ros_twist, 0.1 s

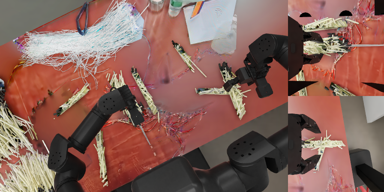R 215 -515 93, -17 3 -98, 19 98 0, 96. L 409 -15 23, 17 0 -98, 0 100 0, 48. Camera 201 -15 1264, 15 -8 -99, -46 -89 0

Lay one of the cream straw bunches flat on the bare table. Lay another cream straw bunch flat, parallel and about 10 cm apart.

right_twist: {linear: {x: -0.001, y: 0.005, z: -0.012}, angular: {x: 0.02, y: 0.01, z: 0.02}}
right_gripper: {position: 0.097}
left_twist: {linear: {x: 0.000, y: 0.000, z: 0.000}, angular: {x: 0.00, y: 0.00, z: 0.00}}
left_gripper: {position: 0.011}
